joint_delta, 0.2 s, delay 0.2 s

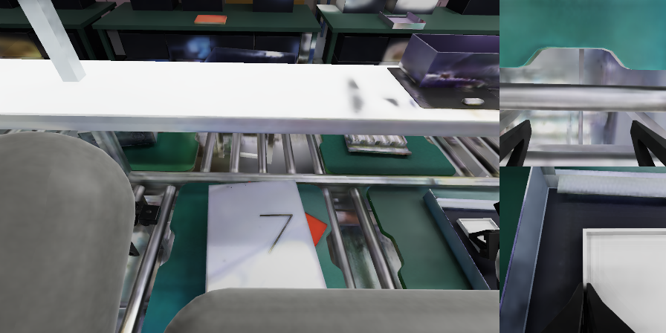R joints 21 36 41 -91 8 30 -49, 407 -564 47, 68 4 -73, 3 -100 -2, 3. L joints -22 77 -48 -95 -2 -5 -50, 386 350 61, 0 -29 -96, -100 0 0, 85. Torso joints 699. Base. Camera 64 62 666, 70 0 -71, 1 -100 1

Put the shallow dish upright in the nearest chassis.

R486495488529496469507530 L500500500500500500500501
